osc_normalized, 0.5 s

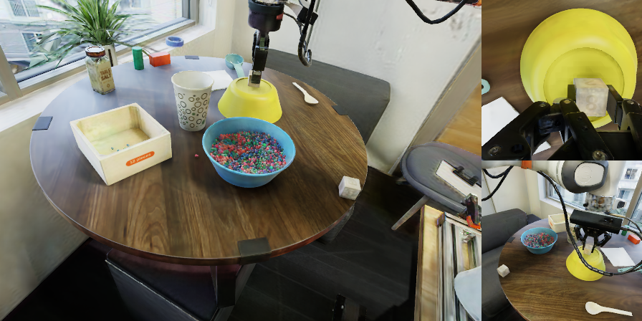R 672 -80 94, 0 -1 -100, -47 88 -1, 30. Camera 407 512 376, 31 -68 -66, -86 -50 12

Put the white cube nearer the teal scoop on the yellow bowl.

[0.002, -0.002, -0.001, 0.000, 0.000, 0.000, 1.00]
